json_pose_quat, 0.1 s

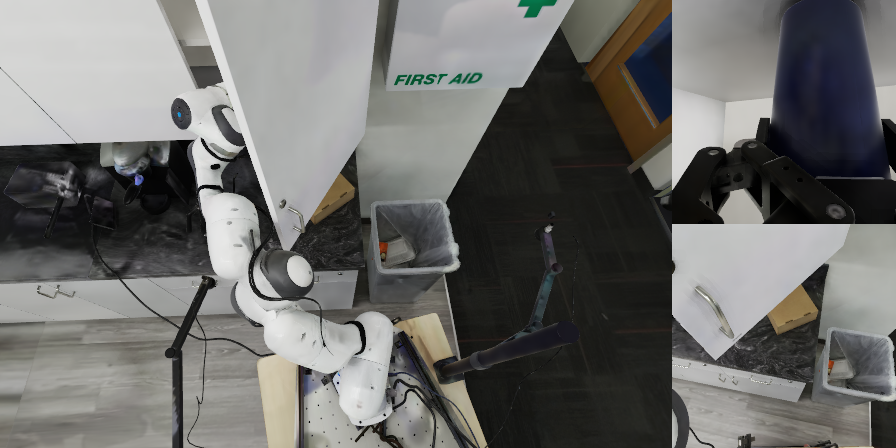R 817 104 563, 65 -56 -52, 65 76 -1, 78. Camera -60 96 1356, 43 -11 -90, -25 -97 0
{"arm": {"position": [0.817, 0.104, 0.563], "rotation": [0.460, 0.297, 0.818, -0.174], "gripper": 0.078}}

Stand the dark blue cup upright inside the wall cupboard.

{"arm": {"position": [0.818, 0.114, 0.557], "rotation": [0.450, 0.297, 0.827, -0.159], "gripper": 0.037}}
